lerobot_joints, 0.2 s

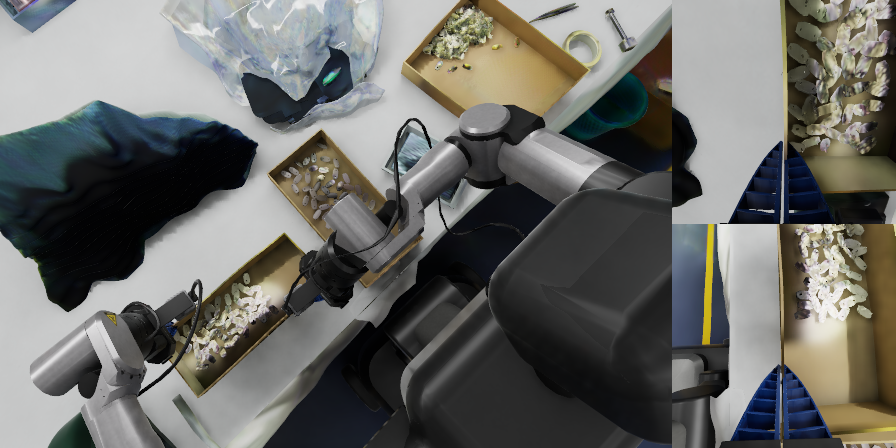R joints -60 -18 64 -103 127 -71 90, 257 159 110, 2 50 -87, 100 -4 -1, 2. L joints -51 70 -48 -65 -93 -78 -1, 412 419 107, -1 -9 -100, -100 5 0, 2. Camera 211 127 1007, 13 -12 -98, -69 -72 0
{"right_j1.pos": -60.3, "right_j2.pos": -18.2, "right_j3.pos": 64.0, "right_j4.pos": -102.5, "right_j5.pos": 126.8, "right_j6.pos": -71.0, "right_j7.pos": 89.7, "right_grip.pos": 2, "left_j1.pos": -51.4, "left_j2.pos": 70.2, "left_j3.pos": -48.3, "left_j4.pos": -65.3, "left_j5.pos": -93.1, "left_j6.pos": -77.9, "left_j7.pos": -0.9, "left_grip.pos": 2}

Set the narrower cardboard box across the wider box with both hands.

{"right_j1.pos": -60.0, "right_j2.pos": -19.8, "right_j3.pos": 63.8, "right_j4.pos": -104.2, "right_j5.pos": 126.6, "right_j6.pos": -71.0, "right_j7.pos": 89.8, "right_grip.pos": 0, "left_j1.pos": -51.8, "left_j2.pos": 70.3, "left_j3.pos": -48.6, "left_j4.pos": -66.9, "left_j5.pos": -93.3, "left_j6.pos": -77.9, "left_j7.pos": -2.8, "left_grip.pos": 0}
